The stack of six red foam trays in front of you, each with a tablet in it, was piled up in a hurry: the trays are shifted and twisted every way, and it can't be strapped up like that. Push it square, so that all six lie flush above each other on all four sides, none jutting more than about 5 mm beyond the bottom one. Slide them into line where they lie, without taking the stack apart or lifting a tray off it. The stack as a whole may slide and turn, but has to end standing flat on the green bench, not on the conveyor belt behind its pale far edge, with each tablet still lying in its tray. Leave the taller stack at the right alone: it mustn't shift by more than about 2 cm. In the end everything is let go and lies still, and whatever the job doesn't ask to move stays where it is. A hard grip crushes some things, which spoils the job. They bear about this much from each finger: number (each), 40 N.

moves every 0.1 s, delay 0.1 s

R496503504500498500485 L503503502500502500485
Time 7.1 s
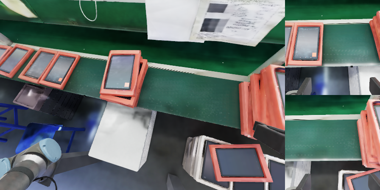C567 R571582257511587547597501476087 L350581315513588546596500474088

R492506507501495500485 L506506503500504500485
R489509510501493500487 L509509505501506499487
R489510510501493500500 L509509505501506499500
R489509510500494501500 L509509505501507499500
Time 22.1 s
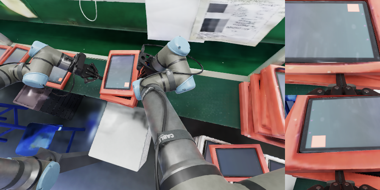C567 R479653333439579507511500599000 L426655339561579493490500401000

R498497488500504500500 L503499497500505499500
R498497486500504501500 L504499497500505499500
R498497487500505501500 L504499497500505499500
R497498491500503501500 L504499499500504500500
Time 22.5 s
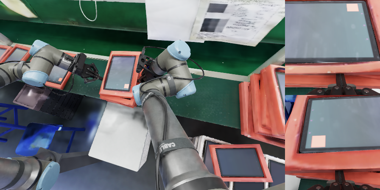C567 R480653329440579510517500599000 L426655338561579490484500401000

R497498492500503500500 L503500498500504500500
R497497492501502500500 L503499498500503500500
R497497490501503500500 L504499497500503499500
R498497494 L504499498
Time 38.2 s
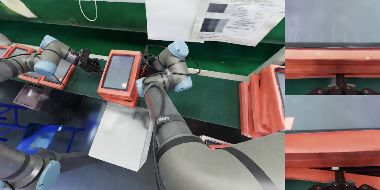C567 R481663342439579511518500598000 L424664352561579488482499402000

R498500493 L498501496
R499501494 L498501496
R498502492 L499502494
R498501493 L499502494
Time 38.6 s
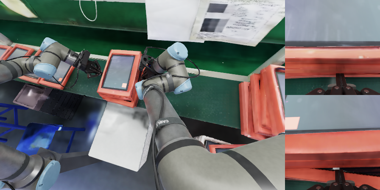C567 R480664340439579511518500598000 L423665350561579488482499402000

R498501494 L499501495
R499500495 L499501496
R499501495 L499501497
R499500495 L499501497
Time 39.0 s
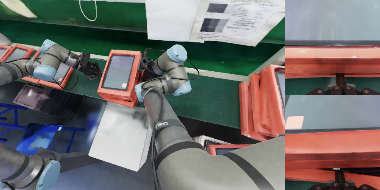C567 R479664338439579511518500598000 L423666348561579488482500402000

R499501496 L499501497
R499500496 L499501497
R499500496 L499501497
R499500496 L500500497
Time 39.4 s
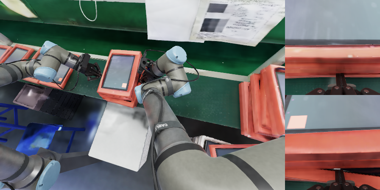C567 R479665337439579511518500598000 L423667347561579488482500402000

R499500497 L500500498
R499500497 L500500498
R499499498
L500500500
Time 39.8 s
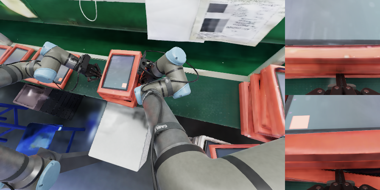C567 R478665336439579511518500598000 L423667346561579488482500402000

R498499500 L501500500
R498500500 L502500500
R497500500 L502500500
R498500500 L502500500
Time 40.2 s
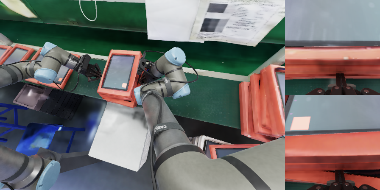C567 R478665336439579511518500598000 L424667346561579489482500402000

R497500500 L502500500
R497500500 L502500500
R498500500 L502500500
hold
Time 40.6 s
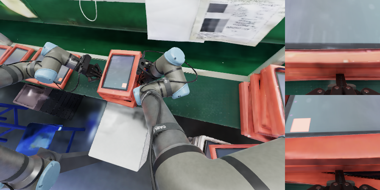C567 R477665336439579511518500598000 L424667346561579489482500402000

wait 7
R498499500
R497499500 L502500499
R497497500 L502499499
R497495500 L502498500
R498495498 L502498499
R498496497501501500500 L503498499500502500500
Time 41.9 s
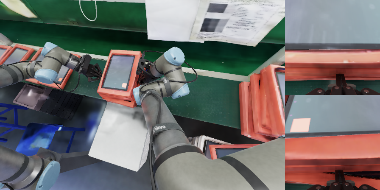C567 R477665336440579511519501598000 L424667346560579489482500402000

R499497493501502500500 L505498497500503500500
R500497491501503500500 L506498496500504500500
R499497492 L505499497
R499497493500502501500 L505499498500503499500
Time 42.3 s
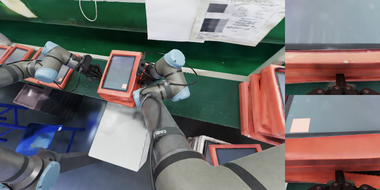C567 R478665333441579513522500598000 L426667345560579487479500402000

R499497493500502501500 L505499498
R499497491500503501500 L506499497500503499500
R499497492 L505499497500503500500
R499497493501502500500 L505499498500503500500
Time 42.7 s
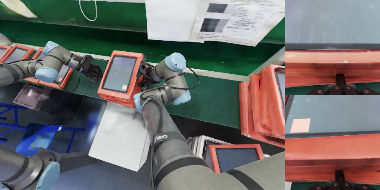C567 R478665331441579515525500597000 L426667344560579485476500403000

R499497494 L505499498500503500500
R498497495500502501500 L505499498
R498497496 L504499498
R498497496 L504499498500501499500
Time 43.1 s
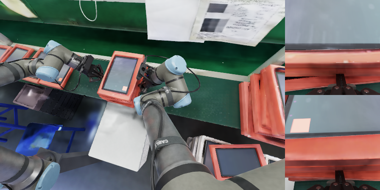C567 R479665329441579517528500596000 L427666343559579484474500404000

R498497495501501501500 L504499498
R498497496 L504499498500502499500
R498497496 L504499498
R498497497 L504499498
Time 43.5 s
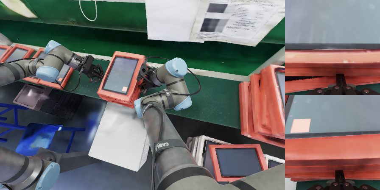C567 R479665328441579518529500596000 L428666343559579483472500404000

R498497496500501500500 L504499498500502499500
R498497496 L504499498
R498497497 L504499499
R498497498 L504499499
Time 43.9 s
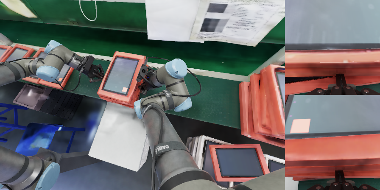C567 R479664327442579518530500595000 L428666343559579482471500404000

R498497497 L504499499
R498497497500501501500 L504499499500501500500
R498497497 L504499499
R497498499 L503499499
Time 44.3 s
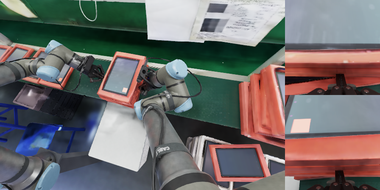C567 R480664326442579519531501595000 L429666342558579482470500405000

R497499499 L502500499
R497500499 L502500499
R497501499 L502500499
R497501499 L502500499
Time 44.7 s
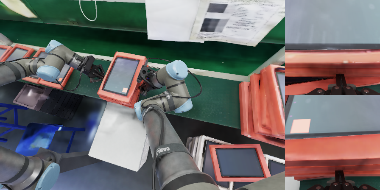C567 R480664326442579519531500595000 L429666342558579482470500405000

R497501499 L502500499
R497500499 L502500499
R497500499 L502500499
R497500499 L502500499
R497500499 L502500499
R497500499 L502500499
R497500499 L502500499
R497500499 L502500499
R497499500 L502500499
R497498500 L502499499
R497497500500498500500 L502499499
R497496500 L502498499
R497496499 L502498499
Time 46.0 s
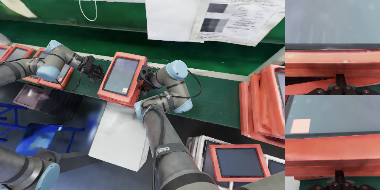C567 R480665326442580518530500595000 L429666342558579482470500405000

R497496498501501501500 L502498499
R497497498 L502498499
R497497498 L503498499500501499500
R497497498 L503498500
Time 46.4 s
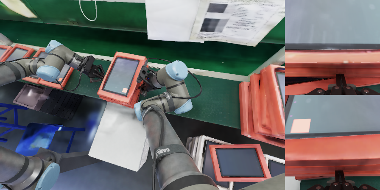C567 R480664326442579519532500595000 L429666342558579481470500405000

R497497497 L503498499500502499500
R497497498 L503498500
R498497499 L503498500
R498498499 L503499500
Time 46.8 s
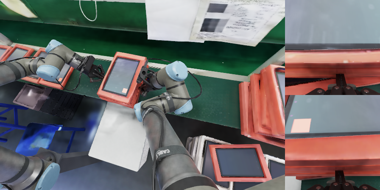C567 R480664325442579519532500595000 L429666342558579481468500405000

R498499499 L502499500
R498500499 L502500500
R498500499 L502500500
R498500499 L502500500
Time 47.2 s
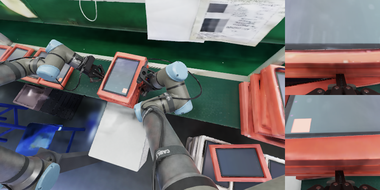C567 R480664325442579519532500595000 L429666342558579480468500405000

R498500499 L502500500
R498500499 L502500500
R498500499 L502499500
R498500499 L502499500
R498500499 L502499500
R498500499 L502499499
R498500499 L502499499
R499500499 L501500500
R500500500 L500500500
R503500499 L497500501
R506501498 L494500502
R509503502 L495502507
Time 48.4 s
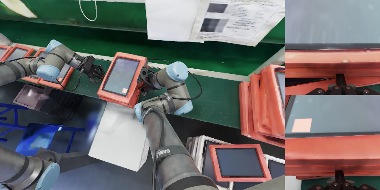C567 R480665325442579519531500595000 L428666342559579480468500405000

R510505508 L498503512
R507504508 L500503511
R505506509 L501503511
R505506509 L501504511
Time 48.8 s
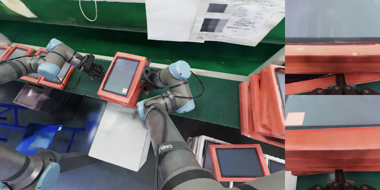C567 R483666327442579519531500595000 L428667346559579480468500405000

R505506509 L502504511
R505505508 L502504509
R504506508 L503503508
R504506510 L503504510
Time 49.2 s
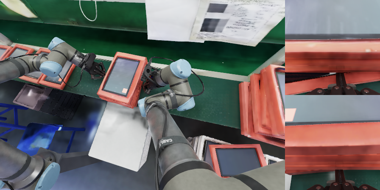C567 R484667330442579519531500595000 L429668349559579480468500405000

R503504506 L503502506
R502504506500501500500 L503502506
R502504506 L503502506
R502505507 L503503507
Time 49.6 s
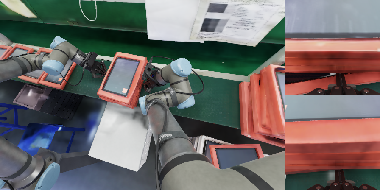C567 R485669332442579520531500595000 L430669351559579480468500405000

R503504506 L503503507
R502504505 L503502505
R502503505 L503502505
R501503505 L502502504
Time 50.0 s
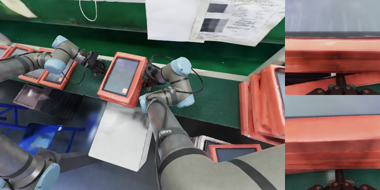C567 R485670335442579520532499595000 L431670353559579480468500405000

R502504504 L502502505
R501504504 L502501504
R501503503 L502501504
R501502504 L502501504
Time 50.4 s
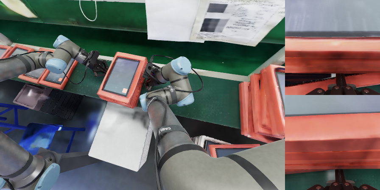C567 R485671336442579520532499595000 L432671354559579480468500405000

R501502503 L502502504
R502503503 L502501503
R501503502 L501501503
R501502502 L501501502
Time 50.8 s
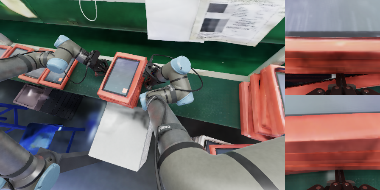C567 R486672337442579520532499595000 L432671355559579480468500405000

R500501501 L501501501
R499501501 L502501500
R498502501 L503501500
R498502501 L503501500
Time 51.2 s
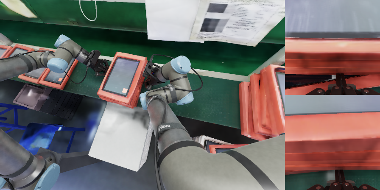C567 R485672337442579520532499595000 L433671355559579480468500405000

R497501501 L502501500
R498501501 L502500500
R497500501 L502500500
R498500500 L502500500
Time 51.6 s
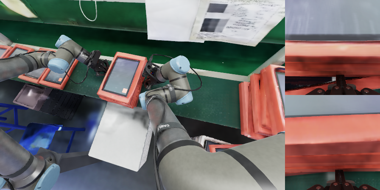C567 R485672338442579520532500595000 L434672355558579480468500405000

R498500500 L502500500
R498500500
R498500500
R498500500
R498500500
R498500500
R498500500
R498500500
R498500500 L502500499
R497499500 L502500499
R497498500 L502498499
R497497500 L502496499
R497497501 L502496500
R497497502 L501496500
R496497504 L500497502
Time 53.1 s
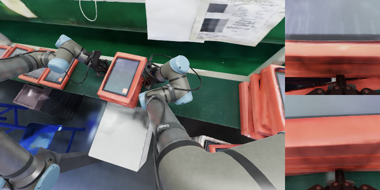C567 R485672338442579520532500595000 L434671355558579480468500405000

R495497506500498501500 L499497503500499500500
R494498509500497501500 L497497504500497500500
R493498511500495501500 L496497505500496499500
R493498513500495501500 L496497505501496499500
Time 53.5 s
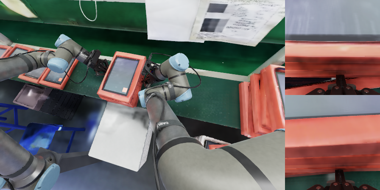C567 R484672340442579518530500596000 L432671356558579482471499404000

R494498512500496500500 L497497505501496499500
R500500500500500500500 L500500500500500500500
R500500500 L500500500500500500500
R503502493 L501500499
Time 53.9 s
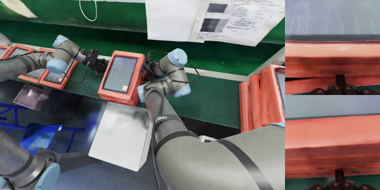C567 R483672342441579517528501596000 L431671357559579483473500404000

L499500501
L498499501
L499499501
hold
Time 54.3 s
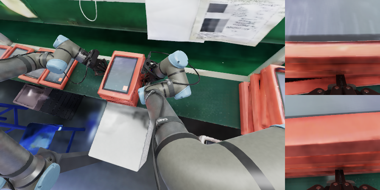C567 R483672341441579517528500596000 L431671357559579483473500404000

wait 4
R500499501 L498499501
R501499502500499500500 L498500501
R501499503 L497500501
R501499503
R500501503500499500500 L498501500
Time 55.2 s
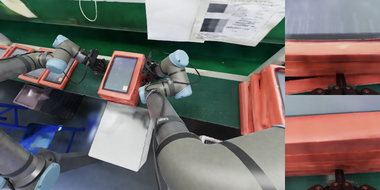C567 R484671342441579516527500596000 L430671357559579483473500404000

R501502503 L498501500500499500500
R501502503500498500500 L498502500
R501502503 L498502500500498499500
R500501502
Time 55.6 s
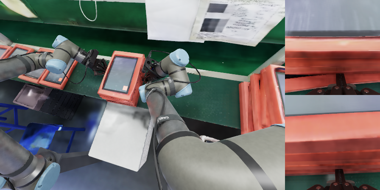C567 R484671343441579515525500597000 L430672357559579484474500403000

R499501502 L500501499
R498502501 L502500499
R497502501 L502501499
R497502501 L502501499
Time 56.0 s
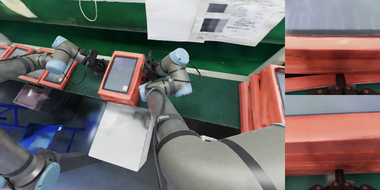C567 R484672343441579515525500597000 L430672357560578485475500403000

R497501501 L502501499
R497501501 L503501498
R497502500 L502501499
R497502501
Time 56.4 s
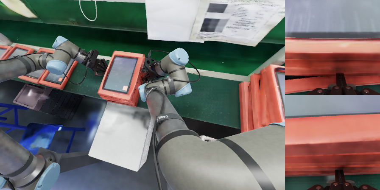C567 R483671343441579515525500597000 L431672357560579485475500403000

R498502501
R499502501
hold
hold
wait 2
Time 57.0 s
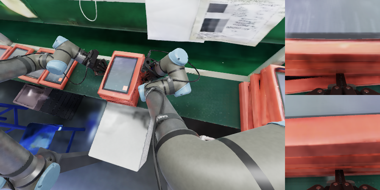C567 R483672344441579515525500597000 L431672357560578485475500403000

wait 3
L500501499
R499501500 L499502499
L499502499
R498501500 L500501500
R497500500 L501500500
R497500500
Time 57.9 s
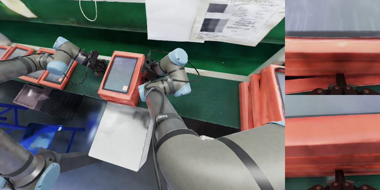C567 R483672344441579515525500597000 L431673357560579485475500403000

R497500500
R497500500
R498500500
R498500500
R498500500
R498500500
R498500500
R498500500
R498500500 L501499500
R498500500 L502499500
R498500500 L502499500
R498500500 L502499500
R498500500 L502499500
R498500499 L502499500
R498500499 L502499500
R498500500 L502499500
R498500500 L502499500
R498500500 L502499500
R498500499 L502499500
R498500499 L502499499
R498500499 L501500499
R498498500 L501498499
R498497500 L502495500
R497497500 L501495500
R497497501 L501496500
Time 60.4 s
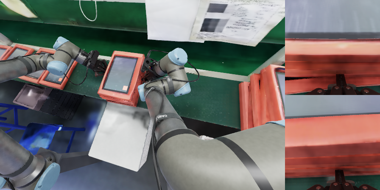C567 R483672344441579515525501597000 L431672357560579485475500403000

R496497503500498501500 L500497501500499500500
R496497505 L499498502
R495497507501497501500 L498497503500498500500
R495498508 L498497504501498499500
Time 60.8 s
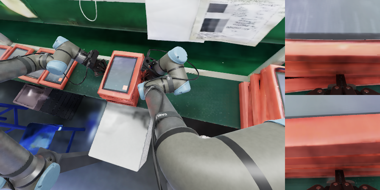C567 R482672345441579514524501597000 L430672357559579485476499403000

R494498508501497500500 L498498504
R495498507 L498498503500498499500
R495498506 L498498502
R495497505500498501500 L498498502500498500500
